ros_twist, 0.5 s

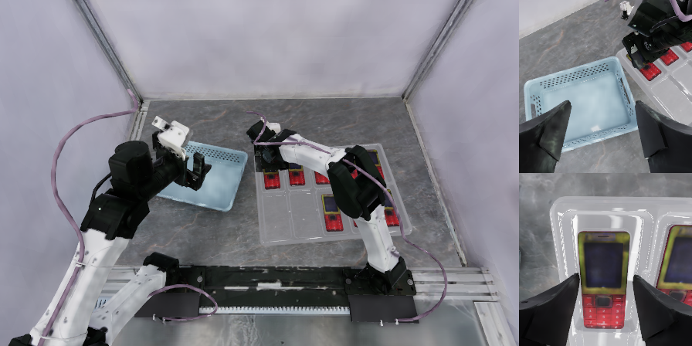R 385 5 33, 46 4 -89, 8 -100 0, 63. L 255 207 289, 82 -44 -36, -49 -87 -8, 80. Camera -111 18 857, 50 3 -87, 1 -100 -3

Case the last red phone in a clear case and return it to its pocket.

right_twist: {linear: {x: -0.079, y: 0.000, z: 0.031}, angular: {x: 0.01, y: -0.06, z: -0.04}}
right_gripper: {position: 0.028}
left_twist: {linear: {x: 0.000, y: 0.002, z: -0.001}, angular: {x: 0.00, y: 0.00, z: 0.01}}
left_gripper: {position: 0.081}
